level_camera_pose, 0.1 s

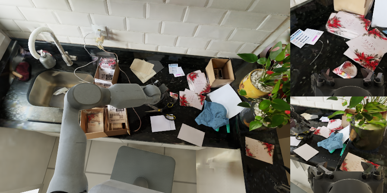R 586 798 -21, -22 60 77, 97 3 26, 89. L 181 982 425, 54 76 36, 56 0 -83, 83. Camera 1198, 0 92 39, 100 0 0
R647700245478560577597503526089 L545746356554576536556500417083

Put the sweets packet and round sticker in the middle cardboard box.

L547750358554576536556500417084
